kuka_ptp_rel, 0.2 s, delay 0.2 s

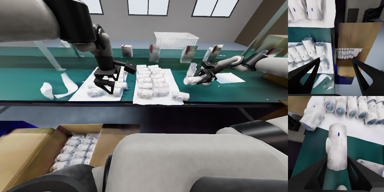R joints 34 128 43 -93 64 -25 -76, 520 -301 71, 6 60 -80, 97 17 19, 48. L joints -104 79 -82 -133 16 44 -79, 355 200 153, 3 1 -100, -100 1 -3, 89. Torso joints 400. Base. Camera 62 61 390, 69 -1 -72, 0 -100 2

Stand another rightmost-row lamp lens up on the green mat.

R: PTP_REL {A1 0.00, A2 -0.03, A3 -0.02, A4 0.00, A5 0.00, A6 0.01, A7 -0.30}
R: GRIP(3.2)
